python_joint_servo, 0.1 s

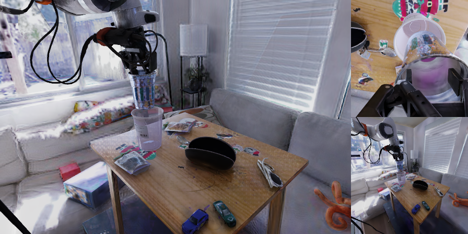R joints -3 -8 15 -104 2 108 2, 554 133 256, 22 5 -97, -19 98 1, 56. Camera 125 -460 415, 64 66 -38, 71 -70 -2
arm.servo_j([-0.050, -0.148, 0.269, -1.812, 0.034, 1.889, 0.029])
arm.gripper.move(0.056)

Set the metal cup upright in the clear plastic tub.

arm.servo_j([-0.053, -0.139, 0.273, -1.799, 0.029, 1.882, 0.029])
arm.gripper.move(0.057)
